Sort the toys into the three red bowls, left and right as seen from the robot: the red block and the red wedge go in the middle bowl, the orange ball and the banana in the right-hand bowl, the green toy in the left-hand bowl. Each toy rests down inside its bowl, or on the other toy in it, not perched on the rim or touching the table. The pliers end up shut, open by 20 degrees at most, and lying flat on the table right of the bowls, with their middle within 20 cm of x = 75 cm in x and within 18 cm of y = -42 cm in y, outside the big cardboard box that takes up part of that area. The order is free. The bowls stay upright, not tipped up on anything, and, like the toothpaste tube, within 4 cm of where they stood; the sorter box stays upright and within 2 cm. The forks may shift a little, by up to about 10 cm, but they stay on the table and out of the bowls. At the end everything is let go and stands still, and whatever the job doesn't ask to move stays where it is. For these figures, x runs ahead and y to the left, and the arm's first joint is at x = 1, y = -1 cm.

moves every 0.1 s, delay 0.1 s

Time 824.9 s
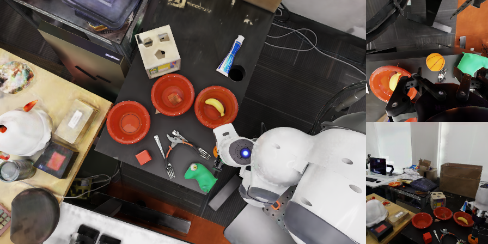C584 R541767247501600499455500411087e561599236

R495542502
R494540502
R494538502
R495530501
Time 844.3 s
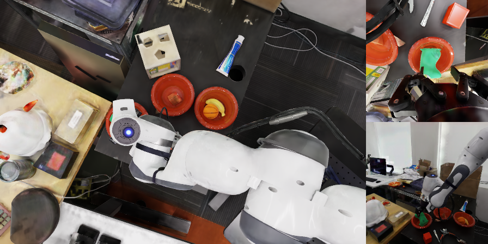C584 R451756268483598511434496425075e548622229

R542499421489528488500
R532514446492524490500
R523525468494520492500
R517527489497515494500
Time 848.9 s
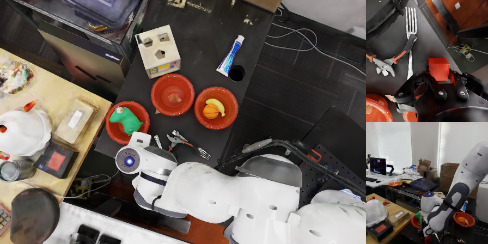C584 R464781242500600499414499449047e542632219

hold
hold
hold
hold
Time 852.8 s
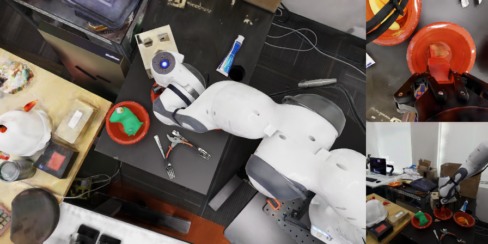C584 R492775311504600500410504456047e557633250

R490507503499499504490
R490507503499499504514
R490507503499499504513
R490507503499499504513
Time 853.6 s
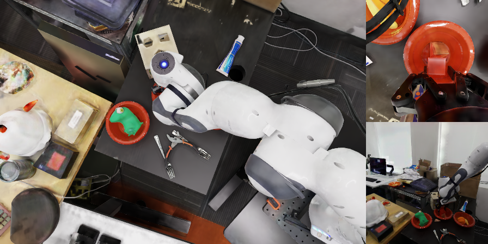C584 R491776311502600500410502456060e557635251

R496505502
R497502501
R497500500
R498499499
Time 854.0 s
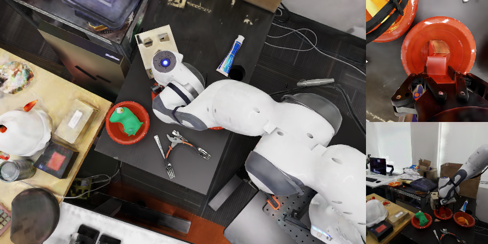C584 R490777312501600499411500455060e558637251

hold
hold
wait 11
R501498501
R501498501
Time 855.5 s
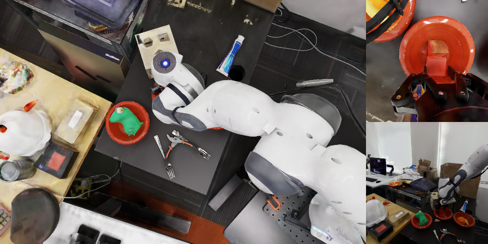C584 R489777311500600499411500455060e558637251

R501498501
R501498501
R501498501
R501498501
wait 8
R501489499
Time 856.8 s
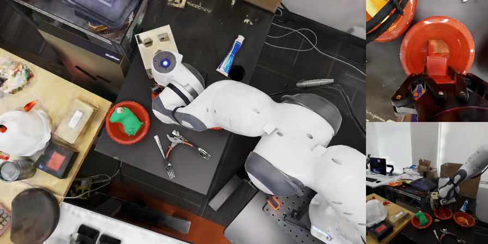C584 R490777311500600500411500455060e558636251

R502479499
R503459493500499500479
R505443488500499500479
R512448461500494500482
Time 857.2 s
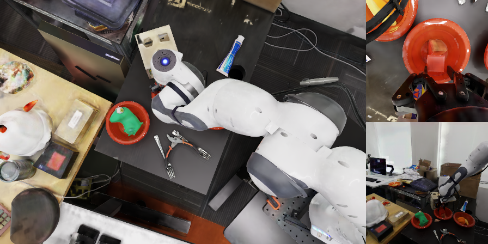C584 R489769311500600500411500455047e558629250

R519459436499489500493
R525477415499483500500
R528491404500478500500
R529497403500477500500
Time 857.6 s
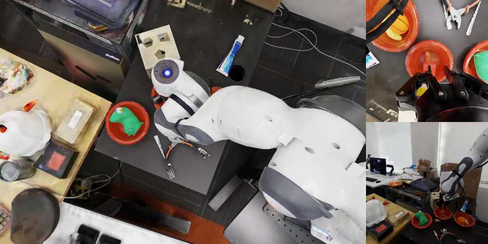C584 R493760292500600499417500445040e558613243

R528499406500476500500
R523497420500480500500
R518495432500483501500
R510493452501487502500
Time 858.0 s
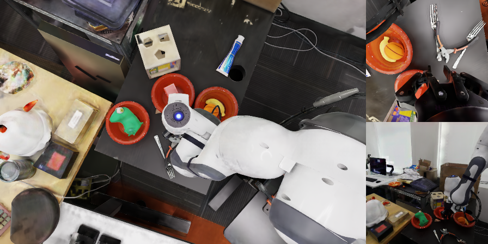C584 R501762268502600499427500432040e557604236

R504493466501490502500
R498494482501493502500
R495495492500495502500
R492496498500496502500
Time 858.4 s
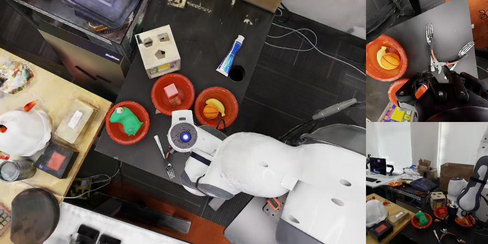C584 R504761257502600499432500426040e557600231

R491497500500497502500
R491498500500497502500
R491499500500497502500
R492499500500497502500
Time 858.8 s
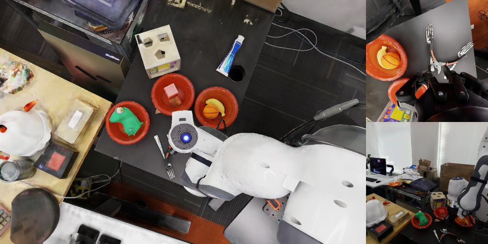C584 R504760257501600500433500426040e558600231

R493500500
R495500501
R496501501
R497501501
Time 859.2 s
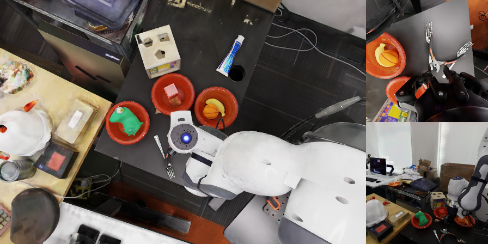C584 R503760257500600499435499424040e558600232

R498501500
R500502499
R500502499
R501502500
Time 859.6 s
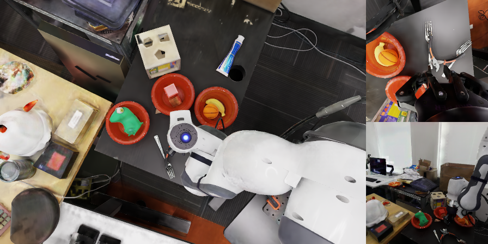C584 R502760257499600499435499424040e558600232

R501502500
R501502500
R501502500
R501502500
R501502500
R501502500
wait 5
R501509500500495500500
R504517500500490500500
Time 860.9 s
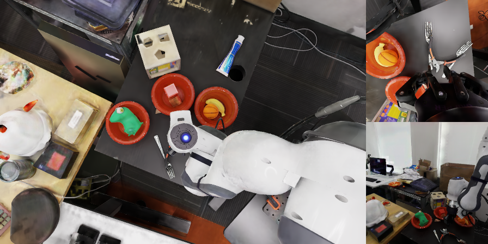C584 R502760257500600499435499424040e558601233

R509530498500481500500
R513541498500474500500
R511543498500477501500
R507541498500483502500
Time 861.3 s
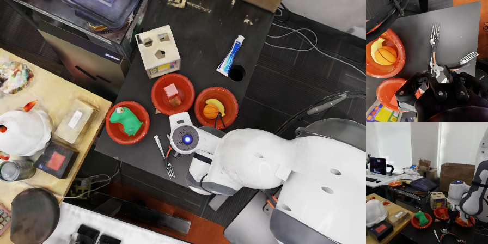C584 R507769256502600500452501412040e556606235

R501534499500490502500
R497527500500495502500
R494521501500497502500
R494518502501498502500
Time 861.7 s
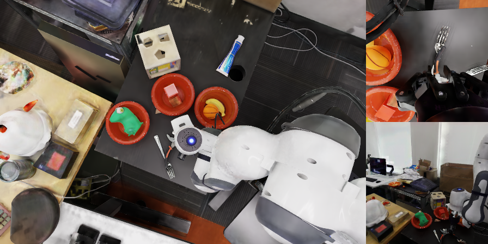C584 R509779255502600499459500409040e553614237

R495512502501498502500
R497507501
R498503501
R499501501
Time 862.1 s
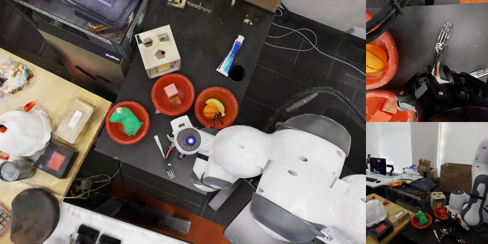C584 R508782255502600499459500409040e553617237

hold
hold
hold
hold
R500500500
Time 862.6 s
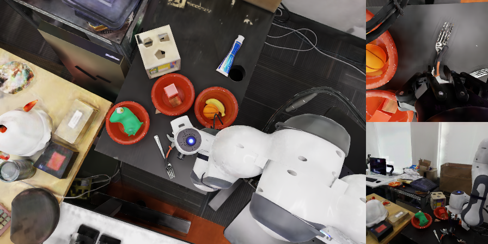C584 R508782255501600499460500409040e552617238

hold
R502499500500500501460
R502499500500500500460
R502499499500500500462
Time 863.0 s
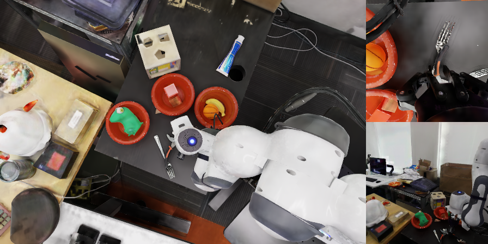C584 R508782255500600500460500408027e552618238

R502499499500500500473
R501498499500500500483
R501499499500500500484
R501499499500500500484
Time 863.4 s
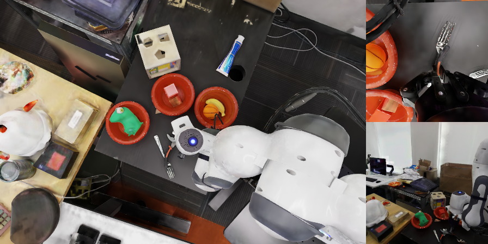C584 R508782255500600500460500408016e552617238

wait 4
R503489499
R504480498
R504466498
R501453500
R498452502
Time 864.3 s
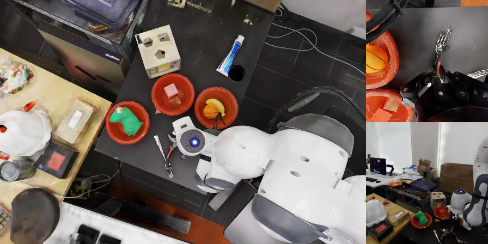C584 R509778255500600500460500408016e554613237

R497455502
R499468501
R500480499
R501488498
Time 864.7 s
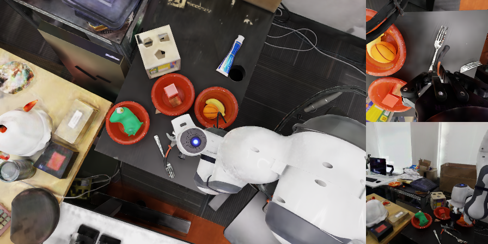C584 R508769256499600501460500408016e556606236

R501493498
R499494499
R498493499
R497493500
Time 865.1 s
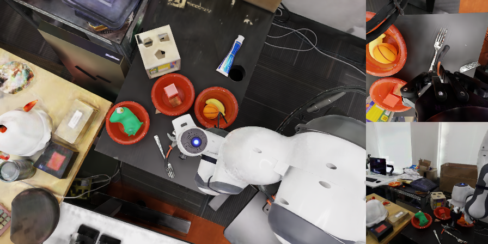C584 R509768255499600501460500408016e557605235

R497494500
R498496500
hold
hold
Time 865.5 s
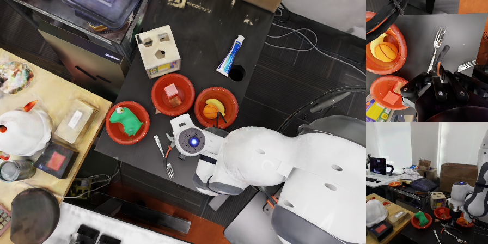C584 R508766255500600500460500408016e557603235

R501502501
R501502500
R500502500
R500502499
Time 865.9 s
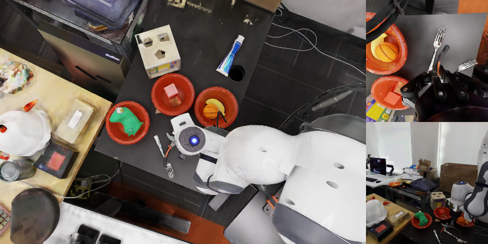C584 R508766256500600500460500408016e558603236

R500502499
R500502499
R500502500
R499502500
R499502501
R499502501
R499502501
R499502501
R499502501
hold
R498501501
R498501501
R498500501
R502493509
R506485517500501500490
R516479538500515500490
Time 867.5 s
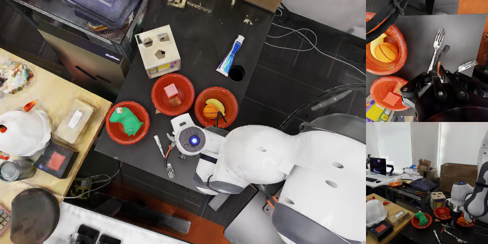C584 R508767256500600500460500408016e558603237

R525474556500528500490
R532476568499543499490
R537480571499552498490
R535485565498558498490
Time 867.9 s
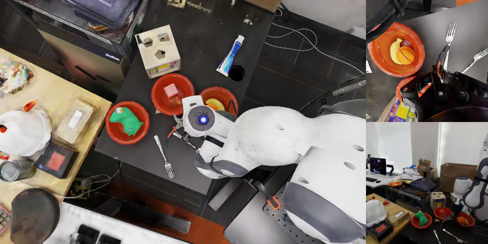C584 R516762276499600501432500426016e564601243

R531489558498560499490
R527492552498561499490
R524494550499561499490
R522496551499561499490
